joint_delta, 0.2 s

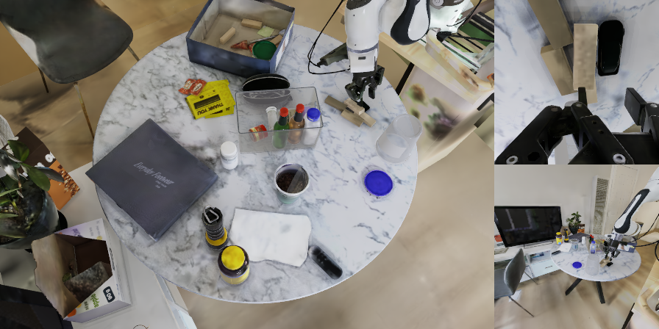R joints -47 28 43 -149 11 168 -101, 408 58 69, -3 36 -93, -99 13 8, 46. Camera 1200 360 1094, -30 -33 -89, -74 67 0

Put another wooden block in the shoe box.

R518520483523495512505499
